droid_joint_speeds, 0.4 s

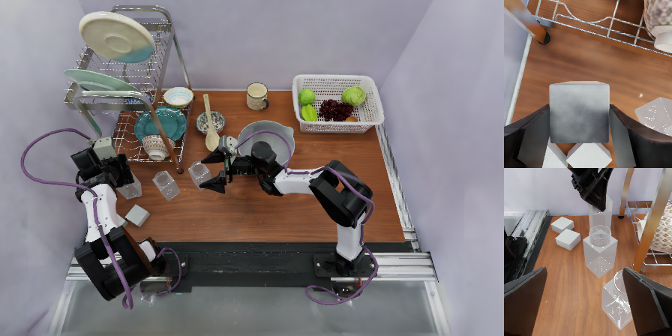R joints 48 110 58 56 -45 5, 248 149 195, -5 100 4, 100 5 -6, 83. L joints 32 65 41 -23 12 12, 268 443 124, 68 19 -71, 27 -96 0, 57. Camera -160 5 965, 48 -1 -88, 0 -100 1

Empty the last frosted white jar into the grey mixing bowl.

[-0.06, 0.18, 0.12, 0.14, -0.43, 0.19, 0.02, 0.19, -0.06, 0.43, -0.66, 0.44, 0.41, 0.81]
